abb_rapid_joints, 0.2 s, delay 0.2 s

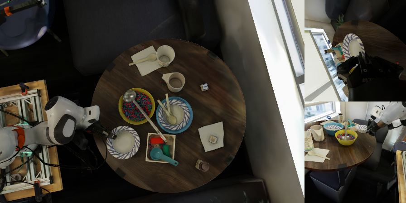R joints 24 -18 -29 -157 -92 148 26, 466 -78 80, 51 -45 -73, -54 49 -68, 14. Camera 644 -132 1347, 2 14 -99, 98 -19 0
MoveAbsJ [23.7,-17.5,-29.0,-157.0,-91.8,148.3,25.5], vmax, fine, tool0;
g_MoveTo 14.3;

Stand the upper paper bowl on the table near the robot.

MoveAbsJ [23.0,-18.3,-28.2,-159.1,-95.3,145.4,30.8], vmax, fine, tool0;
g_MoveTo 14.6;
